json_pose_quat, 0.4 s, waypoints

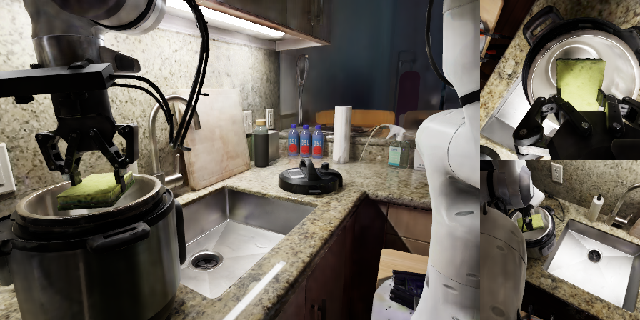R 518 259 215, -4 -2 -100, 83 55 -5, 60. Camera 120 518 354, 47 -85 -23, -88 -48 -3
{"arm": {"position": [0.518, 0.259, 0.215], "rotation": [0.013, -0.475, -0.880, 0.021], "gripper": 0.060}}

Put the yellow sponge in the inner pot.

{"arm": {"position": [0.525, 0.263, 0.101], "rotation": [0.009, -0.476, -0.880, 0.015], "gripper": 0.020}}
